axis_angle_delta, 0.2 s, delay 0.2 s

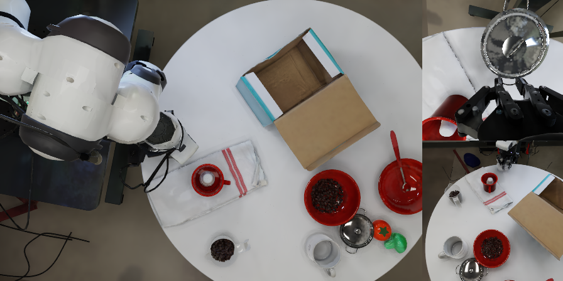R 344 -80 56, 1 0 -100, -21 98 -1, 32. Camera 467 -125 1403, -1 4 -100, 98 18 0

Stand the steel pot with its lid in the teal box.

position: 5.2 4.1 8.2; rotation: -0.03 0.14 0.99 4.6; gripper: 0.0
